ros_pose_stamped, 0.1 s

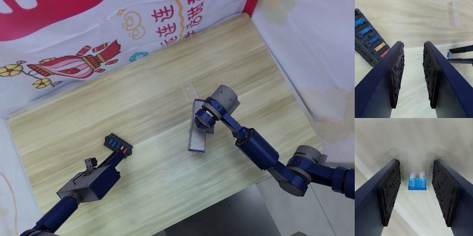R 421 -51 12, 1 0 -100, -85 53 -1, 31. L 445 211 128, 36 -60 -71, -16 -79 59, 18. Camera 372 51 868, 14 -8 -99, -43 -90 1
right_pose: {position: {x: 0.4208, y: -0.0507, z: 0.0121}, orientation: {x: -0.486, y: 0.874, z: -0.003, w: 0.002}}
right_gripper: {position: 0.0308}
left_pose: {position: {x: 0.4453, y: 0.2109, z: 0.1278}, orientation: {x: 0.925, y: -0.017, z: 0.198, w: 0.323}}
left_gripper: {position: 0.0179}

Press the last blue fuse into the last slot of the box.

right_pose: {position: {x: 0.4198, y: -0.0510, z: 0.0095}, orientation: {x: -0.486, y: 0.874, z: -0.003, w: 0.001}}
right_gripper: {position: 0.0309}
left_pose: {position: {x: 0.4452, y: 0.2107, z: 0.1278}, orientation: {x: 0.925, y: -0.017, z: 0.198, w: 0.323}}
